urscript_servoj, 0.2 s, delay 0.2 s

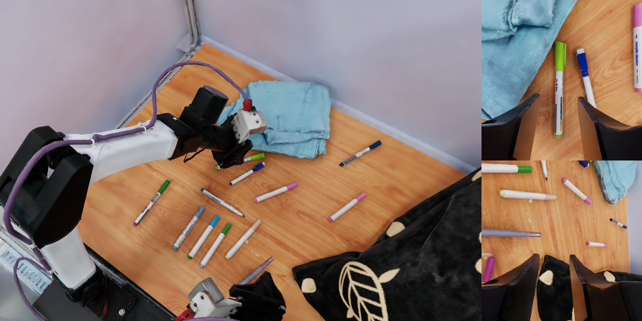R joints 71 76 43 -3 26 -35, 200 0 147, 63 55 -54, 72 -18 67, 33. L joints -6 108 68 -9 22 25, 445 206 60, 54 -44 -72, -63 -78 1, 46. Camera 148 2 772, 36 24 -90, 54 -84 -1
servoj([1.2418, 1.3341, 0.7513, -0.0503, 0.4469, -0.6181]) # right
rq_move(160) # right
servoj([-0.1066, 1.8908, 1.1787, -0.1603, 0.3862, 0.4379]) # left
rq_move(123) # left

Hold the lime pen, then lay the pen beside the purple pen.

rq_move(162) # right
servoj([-0.1041, 1.8998, 1.1617, -0.1354, 0.3900, 0.4410]) # left
rq_move(173) # left
